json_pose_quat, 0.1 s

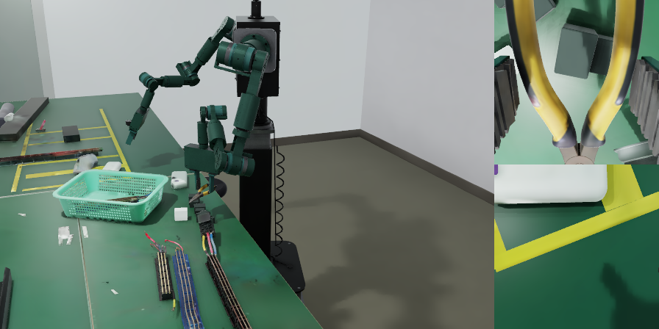R 577 -299 163, 43 -3 -90, -5 -100 1, 79. L 190 279 141, 1 1 -100, -87 49 0, 52. Base. Camera 80 2121 907, -3 -94 -34, -100 3 0
{"right": {"position": [0.577, -0.299, 0.163], "rotation": [0.010, 0.975, -0.023, 0.220], "gripper": 0.079}, "left": {"position": [0.190, 0.279, 0.141], "rotation": [0.004, -0.503, 0.864, 0.001], "gripper": 0.052}, "base": [0.000, 0.000, 0.000]}

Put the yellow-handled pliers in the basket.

{"right": {"position": [0.577, -0.300, 0.163], "gripper": 0.080}, "left": {"rotation": [0.004, -0.502, 0.865, 0.001], "gripper": 0.039}, "base": [0.002, -0.010, -0.014]}
